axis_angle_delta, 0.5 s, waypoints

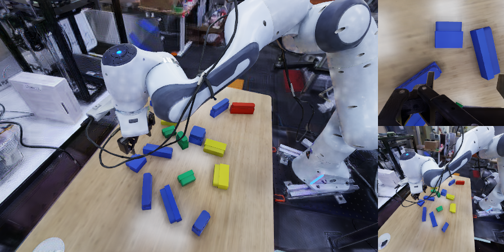R 686 135 178, 7 -13 -99, -35 -93 10, 80. Camera 478 506 686, 8 -69 -72, -99 -16 5

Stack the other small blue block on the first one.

position: 5.3 -1.6 -4.0; rotation: 0.72 0.69 0.09 12.8; gripper: 8.1
